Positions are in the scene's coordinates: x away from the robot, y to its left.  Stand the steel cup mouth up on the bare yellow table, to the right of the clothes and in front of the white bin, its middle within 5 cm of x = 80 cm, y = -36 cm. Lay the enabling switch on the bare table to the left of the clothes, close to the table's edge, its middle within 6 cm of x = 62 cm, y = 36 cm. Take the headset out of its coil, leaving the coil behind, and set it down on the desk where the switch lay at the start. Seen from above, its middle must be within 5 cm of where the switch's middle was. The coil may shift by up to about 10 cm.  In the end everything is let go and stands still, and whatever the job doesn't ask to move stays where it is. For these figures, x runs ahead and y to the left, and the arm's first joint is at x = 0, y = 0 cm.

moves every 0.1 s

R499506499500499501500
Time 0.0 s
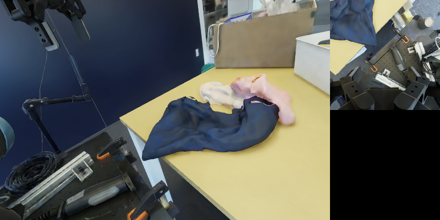C529 R457500330503600500486500401085

R497512497500498502500
R493530493501494505500
R489546489501491508500
R484567484501486512500
R481584480501483515500
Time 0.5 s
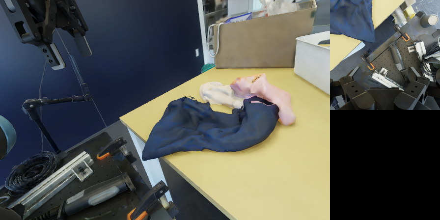C529 R455507329499600500492500400085

R478596477500481517500
R476603475500479518500
R474607474499479519500
R473608473498478519500
R474601475497480518500
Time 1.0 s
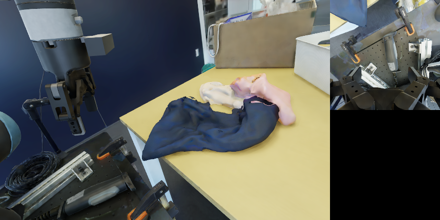C529 R449540321480598497515500401085

R476593477497482517500
R480573482497486513500
R484556486498489511500
R488537490499493507500
R492522494499496505500
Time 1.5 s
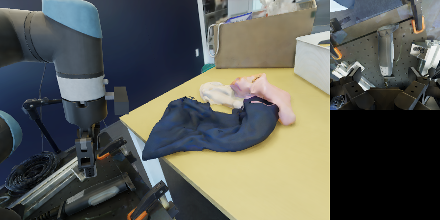C529 R444559316469595491528500404085

R494513496500498503500
R496507498
R497504498
R498503499
R498502499
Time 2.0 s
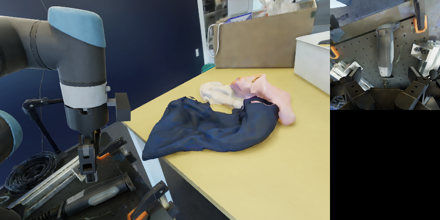C529 R443562315467594490530501405085

hold
hold
hold
hold
hold
R498505500499500499483
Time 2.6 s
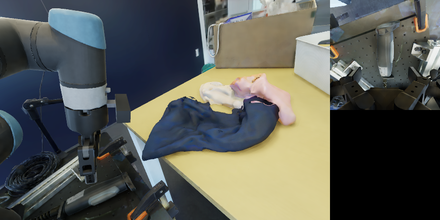C529 R443563315467594490530501405085

R496510499499500500483
R490526497500500500483
R484541496
R481551495500500500491
R479557494
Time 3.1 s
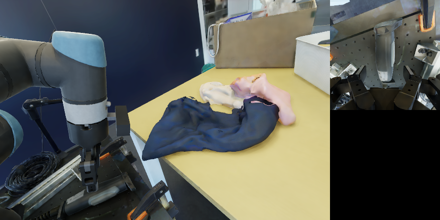C529 R440570314467594490530501405068

R481551495
R484544495
R487534496
R490527497
R493518498
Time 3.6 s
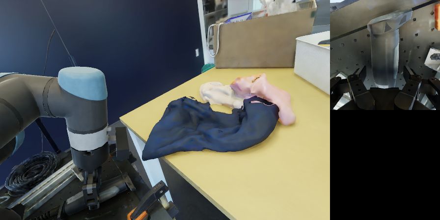C529 R435584313467594490530500405068

R496512499
R498506500
R499503500
hold
hold
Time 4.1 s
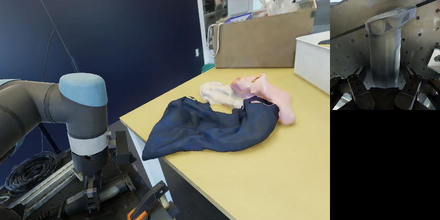C529 R434586313467594490530500405068

hold
hold
R500500500500500500460
R500500500500500500460
R500500500500500500460
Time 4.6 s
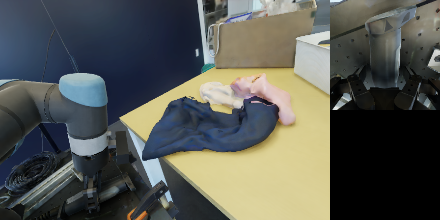C529 R434586313467594490530500405064

hold
R500500500500500500460
R500500500500500500460
R500500500500500500460
R500500500500500500460
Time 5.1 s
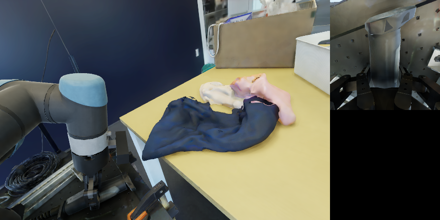C529 R434586313467594490530500405046

R505499502
R509498503
R519496507
R528493510
R533480519
R535467526
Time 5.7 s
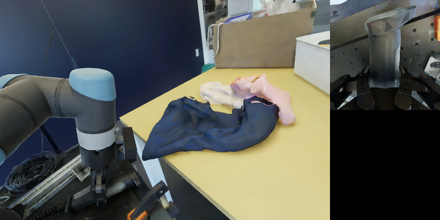C529 R439585314467594490530500405046

R533447537
R530432545
R529427559500498499490
R527428571500497499490
R527439584500495499490
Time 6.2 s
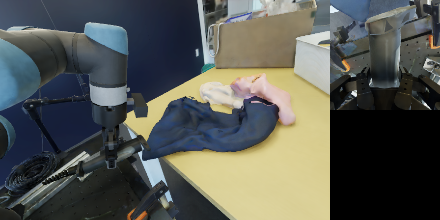C529 R449567329467594489531500405046

R526451595500494499490
R526465603500493500490
R525477608500492500490
R525486610500492500490
R524492612500491500490
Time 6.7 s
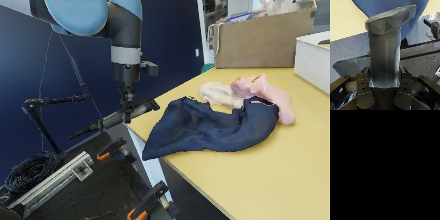C529 R457557358468594487538500407046

R524495612501491500490
R524497613501491500490
R523498613501491500490
R523498613500491500490
R523498613500491500490
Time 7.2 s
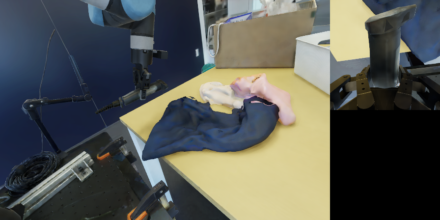C529 R465556391469594484546500411046

R523498613500490500490
R523500613500490500490
R523501612500490500490
R521510605500491500490
R518519597500492500490
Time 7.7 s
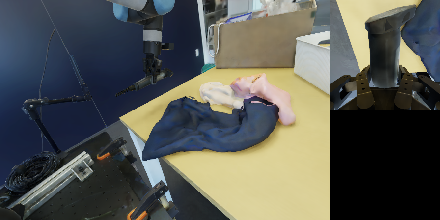C529 R472556424471594481555500416046

R513536580500494500490
R509551564500496500490
R505567548
R503579537
R501576525
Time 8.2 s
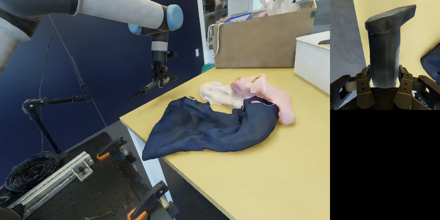C529 R475572443471594480558500419046

R500569517
R499554510
R499541506
R499526504
R498516503
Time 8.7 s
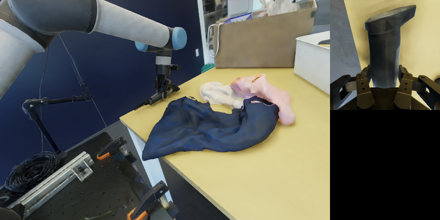C529 R476588445472594480558500419046

R498509502
R498504502
R498502501
R498501501
R498501501
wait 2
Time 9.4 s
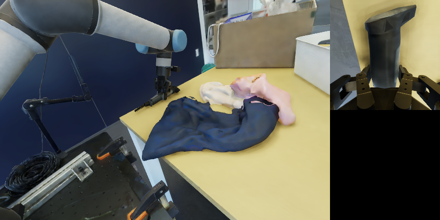C529 R476589446472594480558500419046

R499500500500500500539
R499500500500500500539
R499500500500500500539
R499500500500500500539
R499493500500500500539
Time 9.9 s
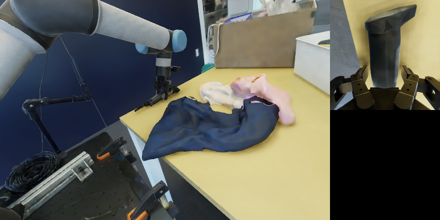C529 R475589446472594480558500419069

R500486501500500500524
R502465501500500500509
R504445503
R506426502
R507413500
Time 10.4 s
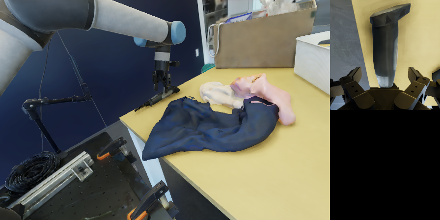C529 R475580446471593479558500419085

R508415487500500501500
R510420474499499502500
R512433449497499505500
R514445428495499507500
R515461409494498509500
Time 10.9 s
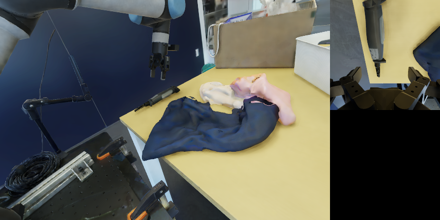C529 R478560437468592477559500419085

R516472396493498510500
R515481388492498510500
R515486384492498511500
R515489382492498511500
R514490382492498511500
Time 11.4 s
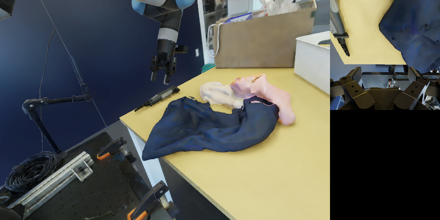C529 R482555404459585468561500420085

R514491382492498511500
R514491382492498511500
R514492382491498511500
R514492381491498511500
R513492381491498511500
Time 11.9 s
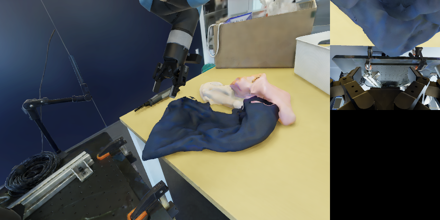C529 R486554370450577460562500422085

R513492381491498511500
R513492381491498511500
R513492381491498511500
R513493382491498511500
R513495382491498511500
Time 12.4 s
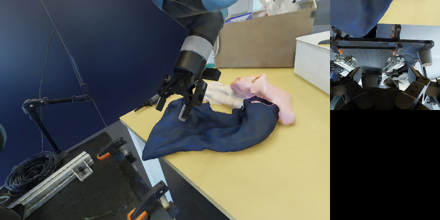C529 R491553335442566452564500423085

R512504383491499511500
R511512384492499511500
R509526388492499510500
R507538392493499510500
R505547403493499508500
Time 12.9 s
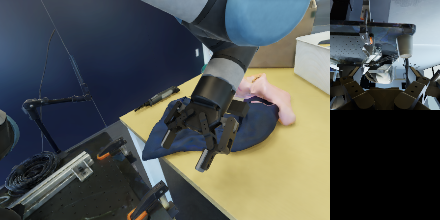C529 R494558301437555446565500424085

R503553413494500507500
R501546433495500506500
R501538449497500504500
R500525466498500503500
R500515479
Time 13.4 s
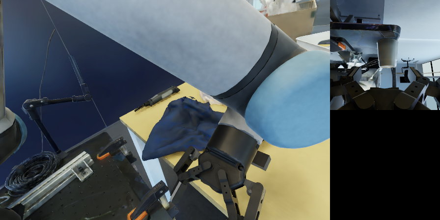C529 R495570283434549443565500424085

R500507488
R500503493
R500501495
R500500497
hold
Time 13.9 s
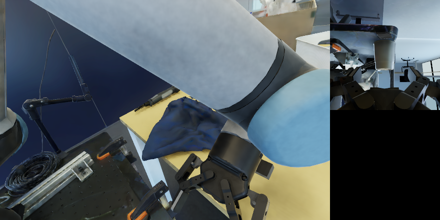C529 R495572280434548443565500424085

hold
hold
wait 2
R495503496500500500494
R490507492500500500494
R477516481500500500494
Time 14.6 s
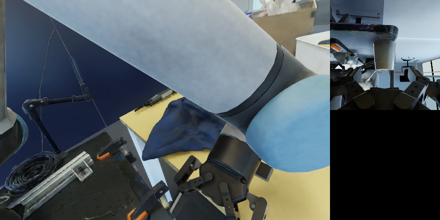C529 R494573280433548443565500424085

R466524471
R464525469
R465524470
R471519475
R477515479
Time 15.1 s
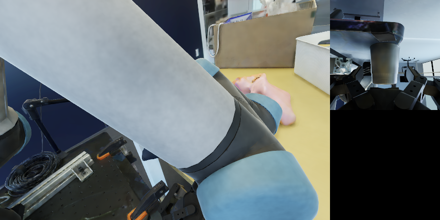C529 R484580271433548443565501424079

R485509486
R491505491
R495502495
R498500497
hold
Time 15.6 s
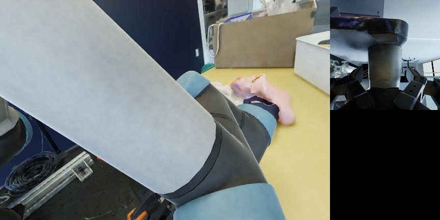C529 R481583268433548443565501424079

R501498499
R501498499
hold
hold
hold
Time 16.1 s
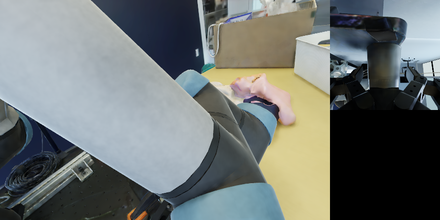C529 R481582268434548443565500424079

hold
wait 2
R500501501500500500460
R500501501500500500460
R500501501500500500460
hold
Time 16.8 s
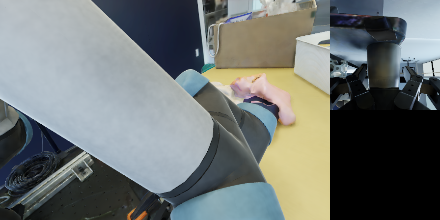C529 R481582268434548443565500424062

R500500501500500500460
R500500501500500500460
R500500501500500500460
R500500500500500500460
R501494501500500500460
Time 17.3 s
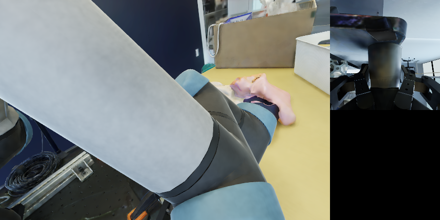C529 R481582268434548443565500424053

R503487502
R508476506502501498490
R513465510504502495490
R522465520510506487490
R529468529515510480490
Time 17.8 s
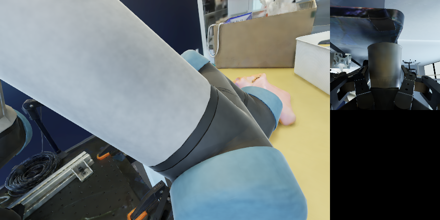C529 R483576271434553446563500423053

R538480539522515469490
R545490547526519461490
R551498552528522453490
R555502556529523449490
R557504557527523446490
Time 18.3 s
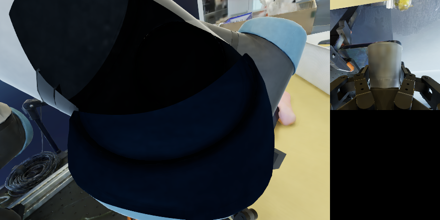C529 R496574285455586476547499411053

R558503557525523444490
R555503553521522445490
R552501550518522447490
R548500546514520450490
R544499543511519453490
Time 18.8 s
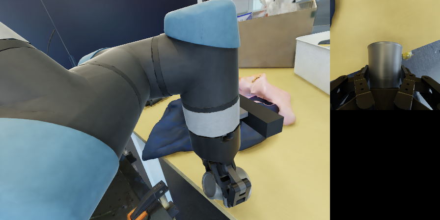C529 R512576301506600501524500403053

R540499540509518456490
R537500538507517458490
R532506535505515462490
R528512532504514466490
R521523524503511474490
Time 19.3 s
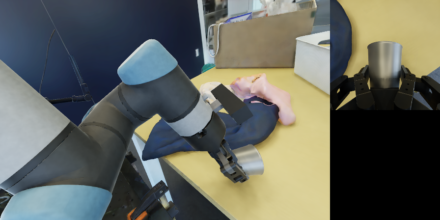C529 R524577313547588503507500400053

R514533518502508481490
R508534511501505488490
R504532506500503493490
R501523502500501496490
R500515500
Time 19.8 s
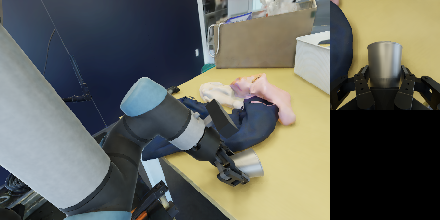C529 R527586316559581502502501400053

R500508499
R500504499
R500502499
hold
hold
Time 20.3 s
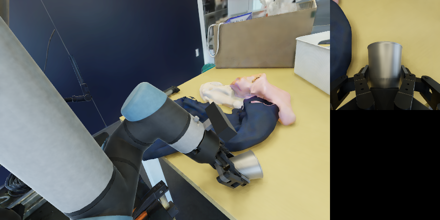C529 R527587316559580502502501400053

hold
R500501499500501501528
R500501499500501501528
R500501499500501501528
R499501499500500501528
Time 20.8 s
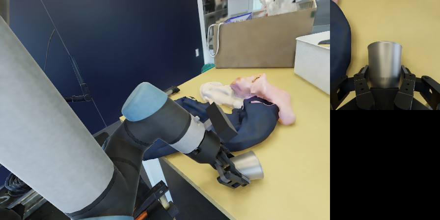C529 R527587316559581501502501400061

R499500500500500504527
R500498500500500508513
R501496500500500517500
R502493500500500524500
R502491500499500531500
